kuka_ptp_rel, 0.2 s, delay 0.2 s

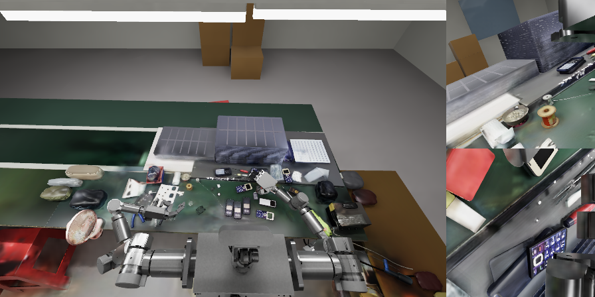R joints -84 84 -115 87 123 -26 48, 533 -162 57, 32 22 -92, -88 -29 -38, 43, tips -59 -65 138, -70 -117 137, -45 -132 134, -5 -90 64. L joints -81 -47 -129 91 -113 -125 -10, 362 426 119, 94 0 -35, 0 -100 1, 129, tips -62 47 147, -95 192 126, -74 219 119, -11 105 32. Camera -84 59 1220, 62 1 -78, 1 -100 -1

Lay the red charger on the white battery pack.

R: PTP_REL {A1 8.65, A2 -9.12, A3 -16.84, A4 4.25, A5 5.35, A6 11.99, A7 1.97}
R: GRIP(48.5)
